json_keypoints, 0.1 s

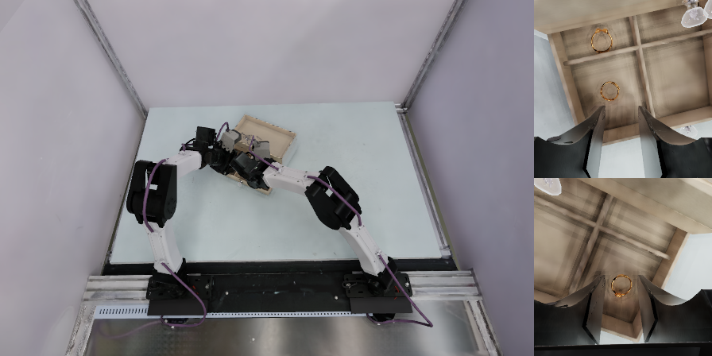R 384 37 26, 67 -12 -73, -6 -99 10, 33. L 436 172 34, 46 -45 -76, -65 -76 6, 33. Camera -177 4 972, 51 2 -86, -1 -100 -3
{"right": {"points": [303.7, 51.5, 114.3, 385.7, 63.5, 23.5, 382.5, 11.2, 29.0]}, "left": {"points": [380.1, 226.4, 125.6, 418.5, 152.2, 35.5, 452.6, 192.4, 32.4]}}

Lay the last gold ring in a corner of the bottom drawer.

{"right": {"points": [276.4, 52.6, 152.8, 360.6, 73.8, 65.8, 359.9, 20.5, 68.5]}, "left": {"points": [318.1, 245.3, 155.9, 368.8, 165.2, 75.2, 408.3, 218.1, 74.6]}}
